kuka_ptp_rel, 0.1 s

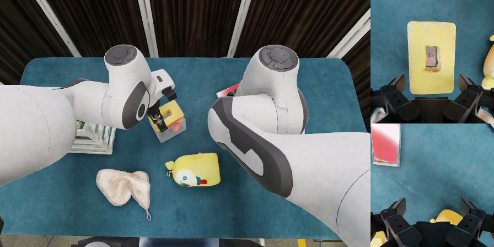R joints 5 -5 4 -146 1 140 19, 444 -179 167, 0 0 -100, -83 -56 0, 85. L joints 0 9 -17 -138 -8 146 0, 466 86 111, -5 -11 -99, -82 -56 10, 85. Camera 180 -31 841, 35 2 -94, 5 -100 -1

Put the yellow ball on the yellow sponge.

L: PTP_REL {A1 0.08, A2 -1.33, A3 0.01, A4 0.11, A5 -0.34, A6 -1.41, A7 0.24}
L: GRIP(85.0)
